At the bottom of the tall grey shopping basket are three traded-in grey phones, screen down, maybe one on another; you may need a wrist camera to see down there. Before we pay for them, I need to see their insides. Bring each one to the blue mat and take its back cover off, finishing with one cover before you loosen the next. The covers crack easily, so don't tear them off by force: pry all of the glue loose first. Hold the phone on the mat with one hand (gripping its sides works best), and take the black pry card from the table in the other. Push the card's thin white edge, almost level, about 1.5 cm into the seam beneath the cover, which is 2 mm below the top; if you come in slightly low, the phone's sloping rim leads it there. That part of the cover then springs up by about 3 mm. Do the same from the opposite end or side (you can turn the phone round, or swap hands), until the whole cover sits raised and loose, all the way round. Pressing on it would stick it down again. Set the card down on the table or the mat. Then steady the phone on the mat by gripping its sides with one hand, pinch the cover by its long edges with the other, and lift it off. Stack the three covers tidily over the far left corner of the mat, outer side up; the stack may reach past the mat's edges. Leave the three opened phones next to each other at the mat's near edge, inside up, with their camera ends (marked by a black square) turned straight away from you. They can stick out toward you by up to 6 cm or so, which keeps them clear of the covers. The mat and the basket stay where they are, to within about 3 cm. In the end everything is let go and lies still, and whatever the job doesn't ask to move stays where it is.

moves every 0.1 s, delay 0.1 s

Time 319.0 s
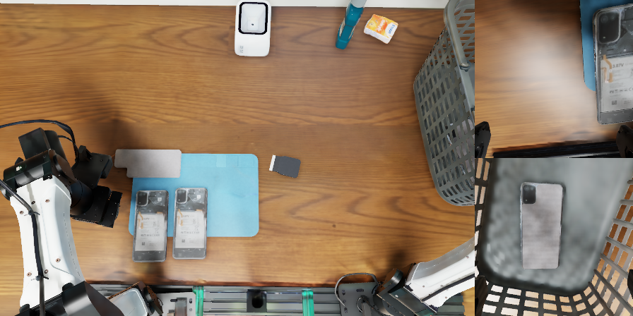C572 R636678327505598520593488536097 L427702286501600499598499483084

R501532498493503504500
R500521498495502502500
R500516498496502502500
R500513499497501502500
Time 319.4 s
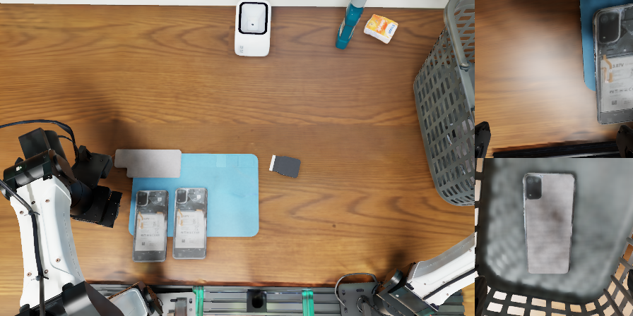C572 R636689327500599512594496534097 L427702286501600499598499483084

R500515499497501502500
R500514498497501502500
R500512498
R500511499498501501500
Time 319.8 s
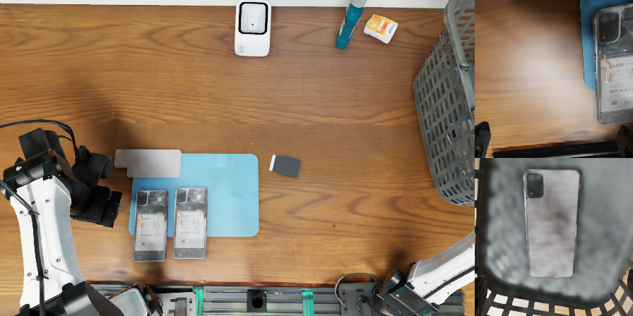C572 R636693327498600509594499533097 L427702286501600499598499483084

R500511499497501501500
R500511499497501501500
R500508499
R500504498
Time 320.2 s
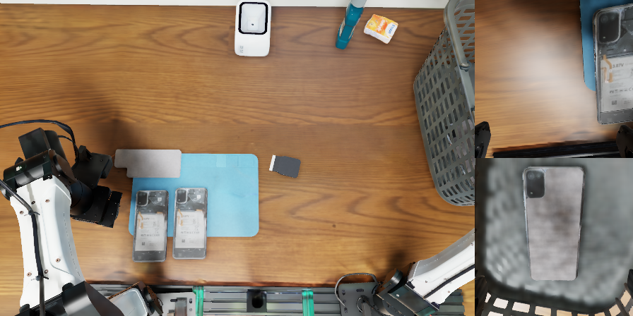C572 R636696327496600506595501532097 L427702286501600499598499483084

R500502498
R500502498
hold
hold
